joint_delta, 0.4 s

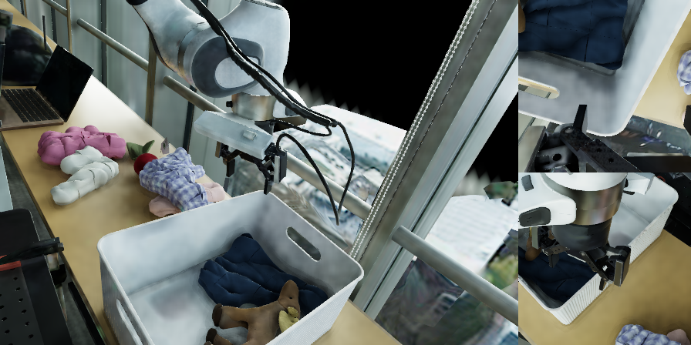R joints 5 28 -4 -106 3 145 -24, 689 24 198, 18 2 -98, -39 92 -5, 88. Camera 293 -411 554, 61 63 -48, 78 -58 22

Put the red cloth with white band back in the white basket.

R599487462491465458730501
